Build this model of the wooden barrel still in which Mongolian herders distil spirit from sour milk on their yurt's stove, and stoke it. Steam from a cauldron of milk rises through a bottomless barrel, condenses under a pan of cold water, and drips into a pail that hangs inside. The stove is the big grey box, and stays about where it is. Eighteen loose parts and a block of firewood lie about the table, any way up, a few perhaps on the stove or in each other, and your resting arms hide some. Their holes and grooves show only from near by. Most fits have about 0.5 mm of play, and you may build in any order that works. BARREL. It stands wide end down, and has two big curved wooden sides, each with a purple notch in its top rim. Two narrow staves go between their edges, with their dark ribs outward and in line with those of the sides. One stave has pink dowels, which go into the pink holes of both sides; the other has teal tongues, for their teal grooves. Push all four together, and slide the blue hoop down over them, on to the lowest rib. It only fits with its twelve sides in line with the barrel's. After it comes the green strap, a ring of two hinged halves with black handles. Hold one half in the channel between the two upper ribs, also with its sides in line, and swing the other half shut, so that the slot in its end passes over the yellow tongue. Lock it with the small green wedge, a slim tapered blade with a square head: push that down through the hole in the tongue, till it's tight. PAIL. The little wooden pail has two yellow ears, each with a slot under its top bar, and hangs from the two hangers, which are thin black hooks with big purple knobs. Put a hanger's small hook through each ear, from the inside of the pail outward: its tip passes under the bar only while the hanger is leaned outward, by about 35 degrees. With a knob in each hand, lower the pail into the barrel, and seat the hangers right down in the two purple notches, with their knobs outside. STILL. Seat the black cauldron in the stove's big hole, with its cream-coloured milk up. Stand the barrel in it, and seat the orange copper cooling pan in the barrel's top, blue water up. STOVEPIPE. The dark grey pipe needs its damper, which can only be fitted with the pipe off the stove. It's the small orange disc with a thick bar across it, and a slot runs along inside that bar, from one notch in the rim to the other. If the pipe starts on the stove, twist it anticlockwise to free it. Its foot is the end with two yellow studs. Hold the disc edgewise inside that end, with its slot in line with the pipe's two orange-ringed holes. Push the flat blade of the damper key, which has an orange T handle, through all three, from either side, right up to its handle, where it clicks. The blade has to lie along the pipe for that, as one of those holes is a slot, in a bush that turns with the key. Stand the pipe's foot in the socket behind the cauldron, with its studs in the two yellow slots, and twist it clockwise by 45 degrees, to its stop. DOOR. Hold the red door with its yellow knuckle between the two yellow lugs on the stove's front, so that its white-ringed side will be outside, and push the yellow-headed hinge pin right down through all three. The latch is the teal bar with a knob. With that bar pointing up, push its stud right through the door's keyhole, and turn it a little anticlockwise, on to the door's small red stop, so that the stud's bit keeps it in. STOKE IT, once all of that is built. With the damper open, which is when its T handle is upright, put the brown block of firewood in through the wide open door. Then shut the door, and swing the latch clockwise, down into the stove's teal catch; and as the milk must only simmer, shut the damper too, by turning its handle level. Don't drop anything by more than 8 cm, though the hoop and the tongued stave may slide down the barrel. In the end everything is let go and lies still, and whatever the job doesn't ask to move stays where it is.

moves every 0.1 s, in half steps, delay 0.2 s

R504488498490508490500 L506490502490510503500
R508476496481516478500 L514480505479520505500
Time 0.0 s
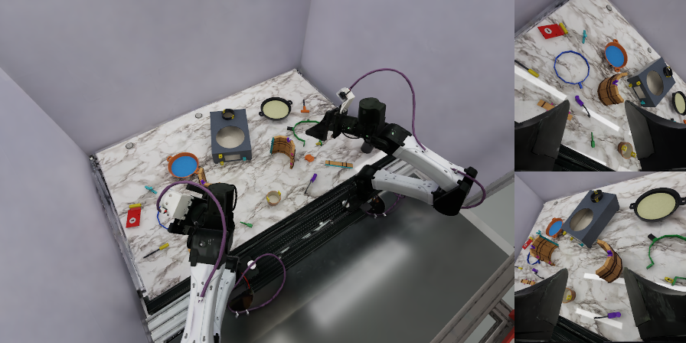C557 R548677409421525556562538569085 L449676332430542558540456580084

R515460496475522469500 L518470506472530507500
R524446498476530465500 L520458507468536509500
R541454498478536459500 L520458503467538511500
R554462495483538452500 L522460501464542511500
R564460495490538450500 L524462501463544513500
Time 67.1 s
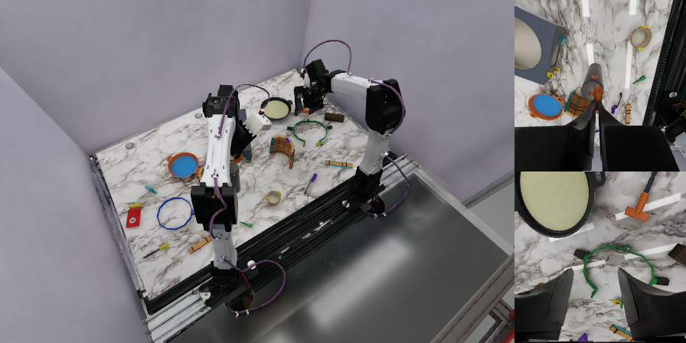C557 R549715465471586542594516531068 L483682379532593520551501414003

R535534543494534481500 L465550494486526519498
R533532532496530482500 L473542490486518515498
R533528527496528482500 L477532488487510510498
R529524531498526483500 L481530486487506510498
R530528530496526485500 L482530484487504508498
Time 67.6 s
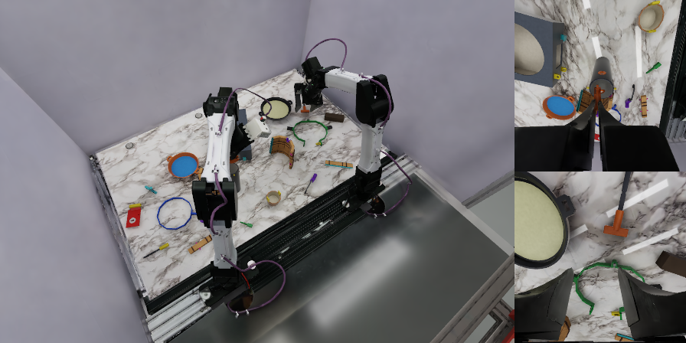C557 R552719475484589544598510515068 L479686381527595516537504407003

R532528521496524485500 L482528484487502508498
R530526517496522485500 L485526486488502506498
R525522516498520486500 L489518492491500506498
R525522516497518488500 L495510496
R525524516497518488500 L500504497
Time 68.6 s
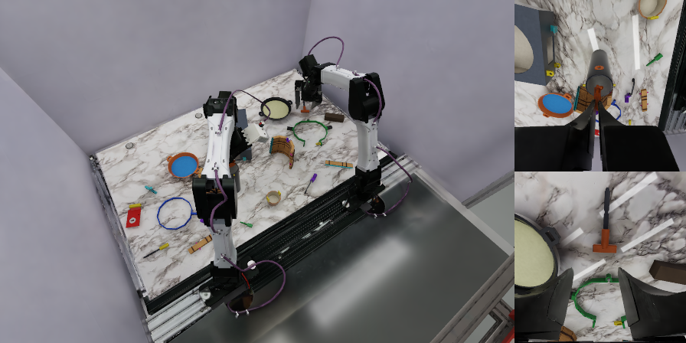C557 R555723482494590544600505503068 L476690379523597509535501406003

R518516499498510489500
R516516499499508492500
R511512498499506494500
R506504499
hold
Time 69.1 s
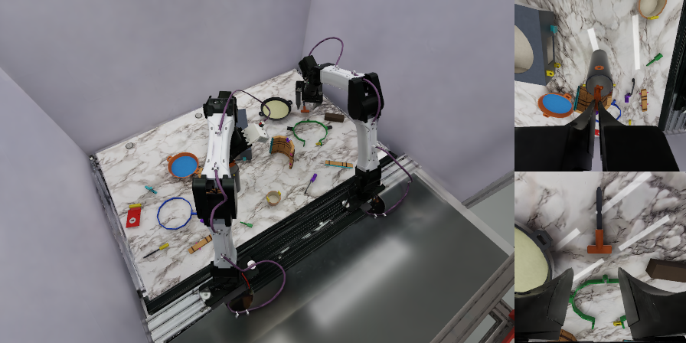C557 R557724482499590543600501499068 L476690379523597509535501406003

hold
hold
hold
R498502496
R498502496
R498502496
R500502497
R500502497
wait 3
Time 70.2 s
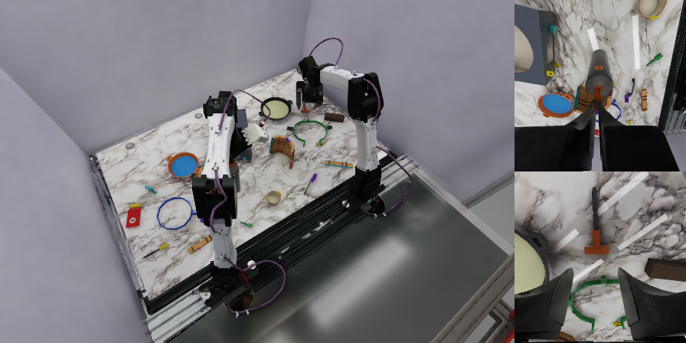C557 R557725482501590543600500498068 L476690379523597509535501406003

R497498500
R497498500
R498514509
R498526516
R497534520
R498536519
R500540517
R502534517
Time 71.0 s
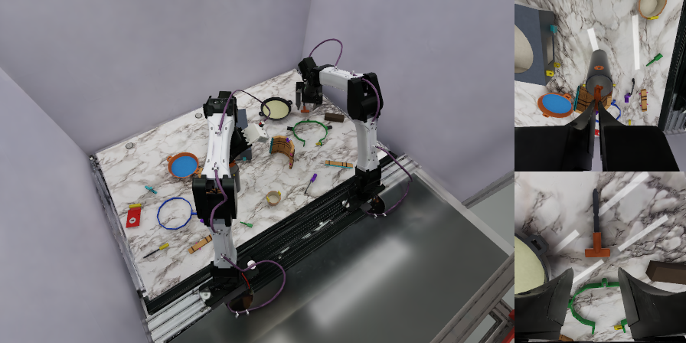C557 R557726483501590544600500498068 L476690379523597509536500407003

R502532517
R502524514
R502524514
R502526514
R502528514
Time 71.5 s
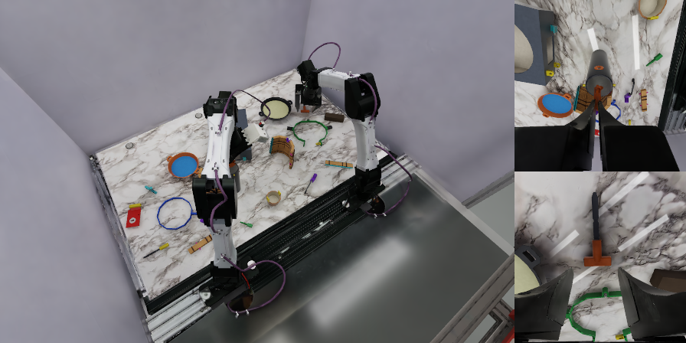C557 R557730485501590544600500497068 L476690379523597509536500407003

R502528514
R502522514
R502516511
R502512511
R500510510
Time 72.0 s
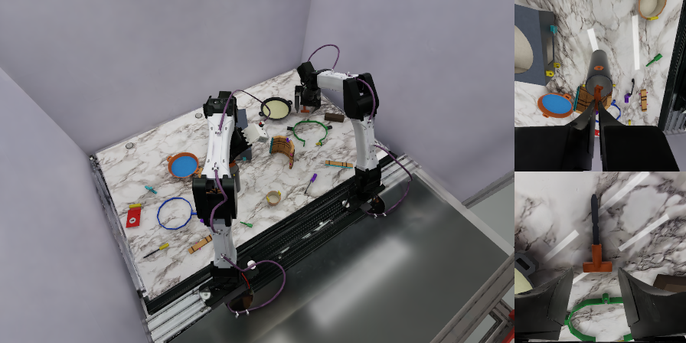C557 R557733486501590543600500497068 L476690379524597509536500407003

R501510508
R501510508
R501508508
R501504506
R498498506
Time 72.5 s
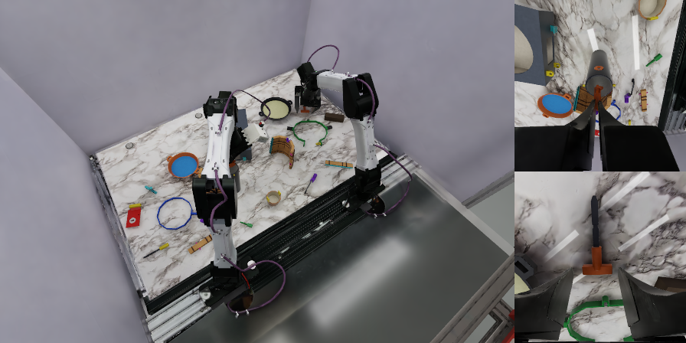C557 R557734486501590543600500498068 L476690379524597509536500407003

R496494505
R496492505
R496492505
R498492503
R498494503
R498494503
R498494503
R499496502
hold
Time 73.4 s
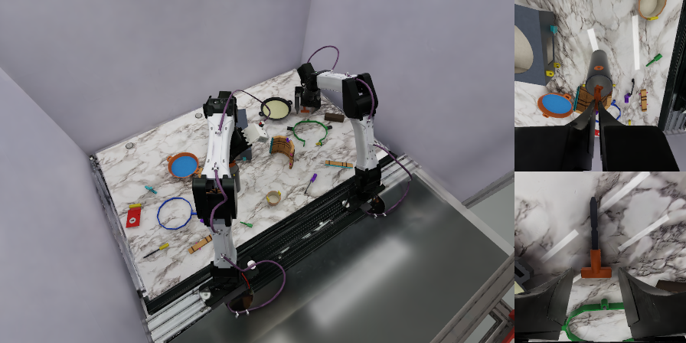C557 R558735487500590543600500498068 L476689379524597509536500407003

hold
R501500498498500499463
R501498498498500499463
R501498498498500499472
R501502496498500499490
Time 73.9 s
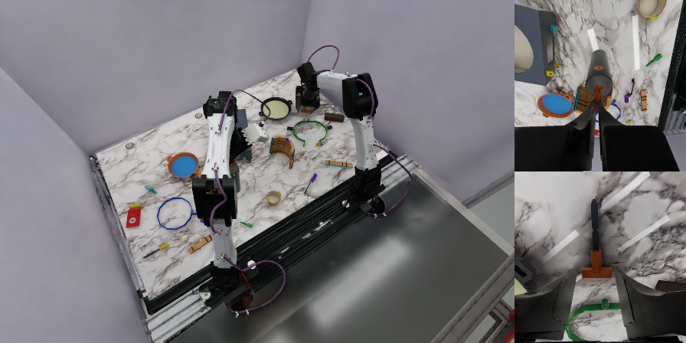C557 R557735487500590543600501498050 L476689379524597509536501407003

R501504496497500498490
R502504494497500498490
R502504494
R501504496
R501504496
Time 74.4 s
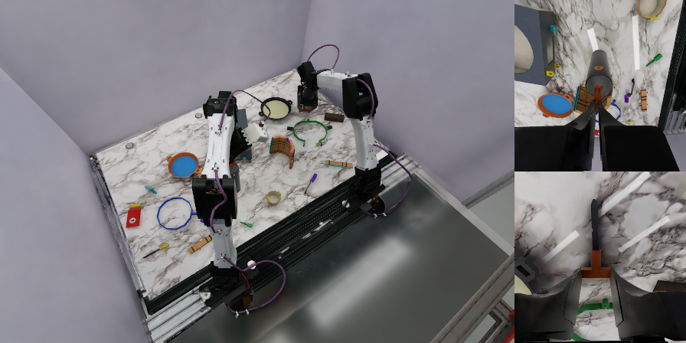C557 R557734488500590544600501498041 L476689379524597509536501407003

R501504498
hold
hold
hold
hold
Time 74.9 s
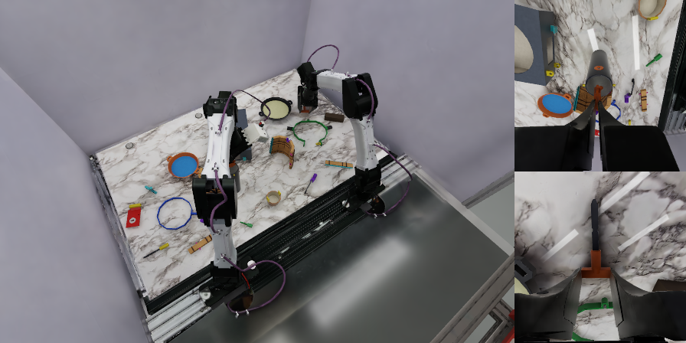C557 R557735487501590543600500498041 L476689379524597509536501407003

R495470504507496498490
R490438507512490494490
R479424512524480488490
R468416516535472483490
R456414512544466481490
R451412516550464480490
R456412515553466479490
R458410519555470479490
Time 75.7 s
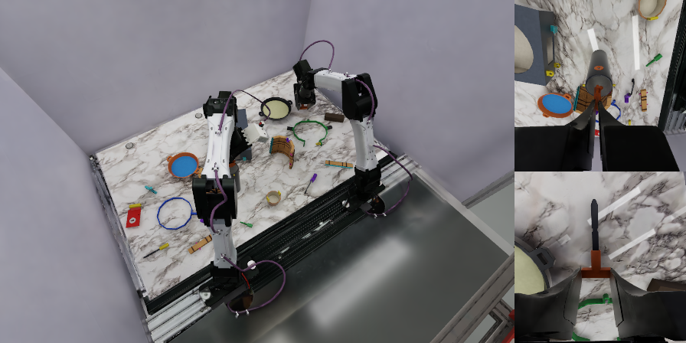C557 R553729488502586551599491511041 L476689379524597509536500407003

R462406514557472480490
R458398509560474480490
R457392501562474481490
R456386495563476482490
R455386487563476482490
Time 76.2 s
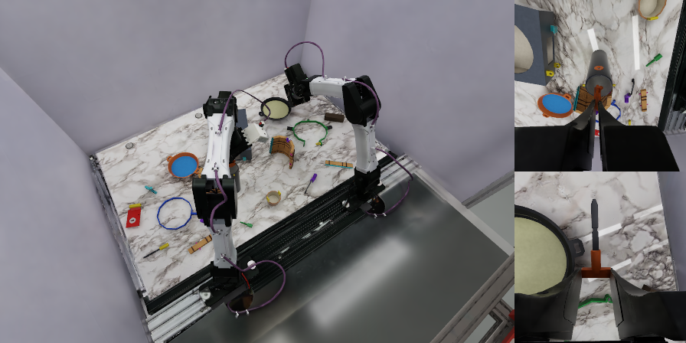C557 R545720487500571570592473527041 L476689379524597510536501407003

R456386482563478482490
R455392474562476481490
R453396465560476480490
R453402455558476478490
R451404449555476479490
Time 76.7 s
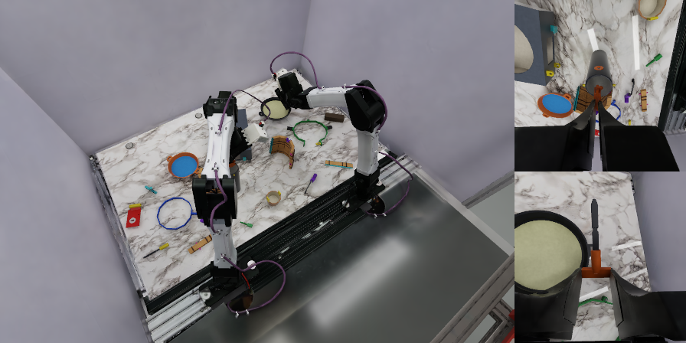C557 R536710481494549587580451534041 L476689379524597509536500407003

R452410440555476479490
R456412432553476479490
R474422451541484488490
R481422446540486490490
R485422439542486491490
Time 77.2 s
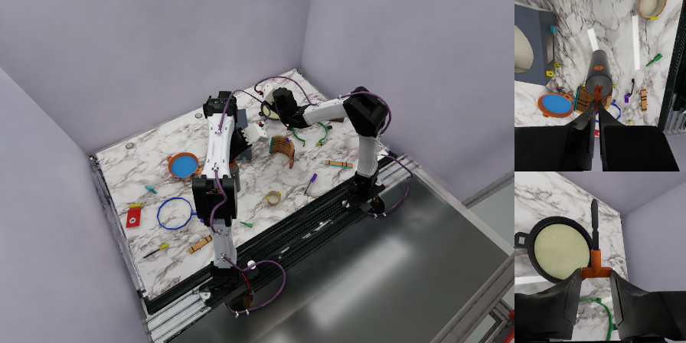C557 R525703470483530594561428534041 L476689379524597510536501407003

R493432442538488493490
R486434428536484492490
R492430424539486491490
R502434434534490495490
R500436426534488495490
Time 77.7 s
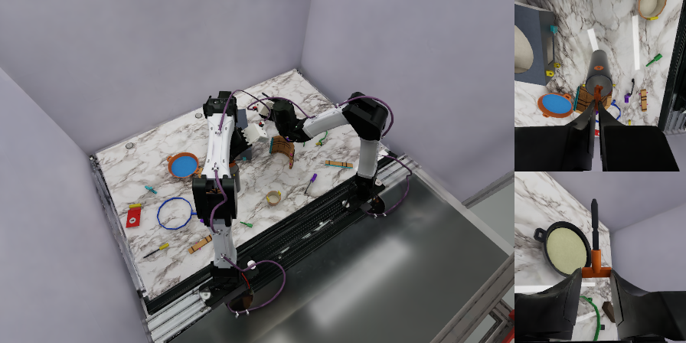C557 R520699459475517595546416527042 L476689379524597510536501407003

R501440421534486495490
R507446430528490496490
R500452423526486495490
R497456420526484495490
R502462430522486497490
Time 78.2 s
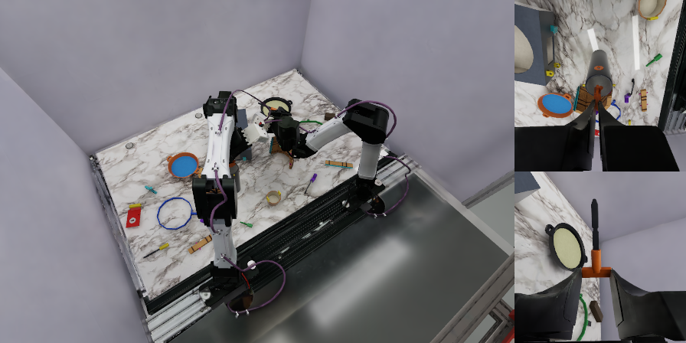C557 R517695445466507594532407519042 L476689379524597510536501407003

R496470425519482494490
R492476424516480495490
R493480435512482497490
R489488427512480497490
R488492426512478497490
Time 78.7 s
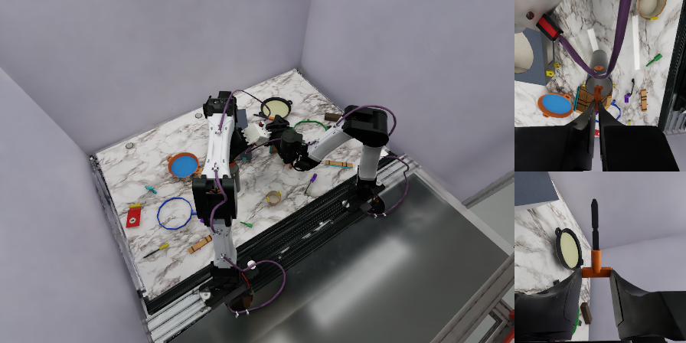C557 R514695432455502589520403512042 L476689379524597510536501407003

R493496435511482498490
R490506430510480497490
R488514429509480494490
R491518438506482495490
R490520430508480493490
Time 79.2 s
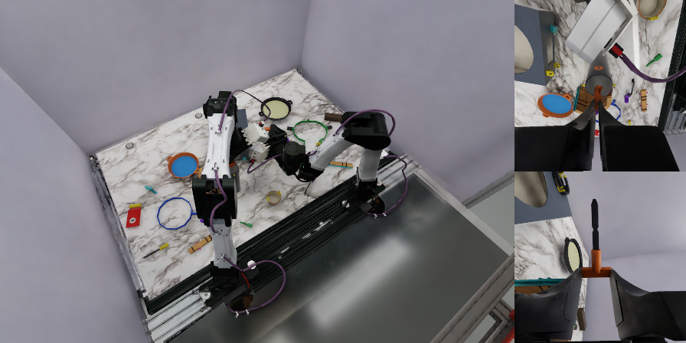C557 R509695419444501583512401509042 L476689379524597510536501407003

R491520428508478496490
R495518436507482498490
R496522432507480498490
R501516438506482499490
R502514440506482499490
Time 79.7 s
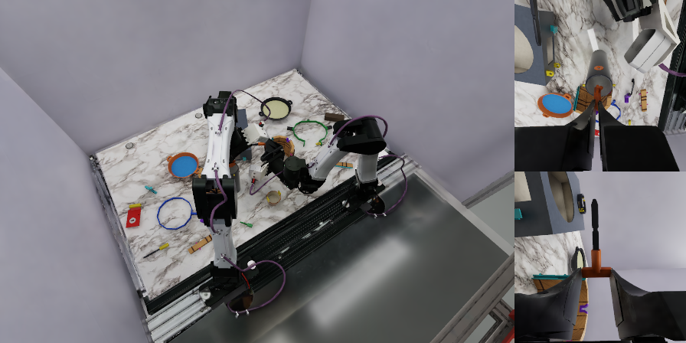C557 R504701406434502575503400506041 L476689379524597510536501407003

R506508455503486502490
R509506464503488502490
R511504471502490504490
R511506468503490502490
R509506467502490501490
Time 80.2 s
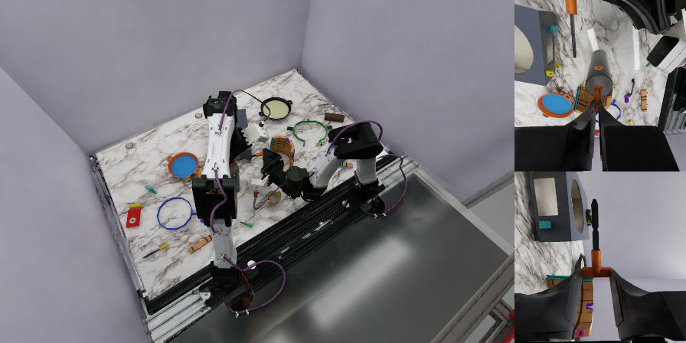C557 R503704397428503569499400503041 L476689379524597510536501407003

R510504473500490503490
R512504477500492503490
R513504480500492503490
R511504478502492504490
R513504480502492504490
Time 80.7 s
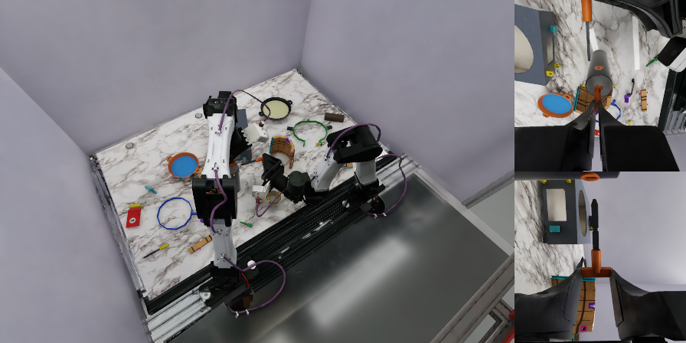C557 R502705392424503565497400501041 L476689379524597510536501407003

R512500487502494504490
R512498491499496504490
R512494494498498506490
R512494494498498506490
R512494494498498506490
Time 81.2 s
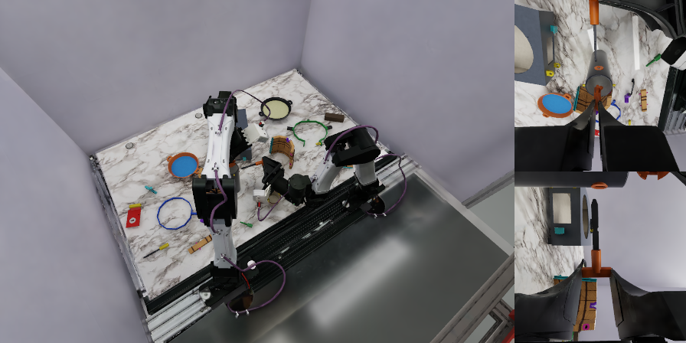C557 R502707389423503563496400500041 L476689379524597510536501407003

R511494496498498506490
R510494497498498506490
R507492498498498506490
R504492498
R501494498
R500494500
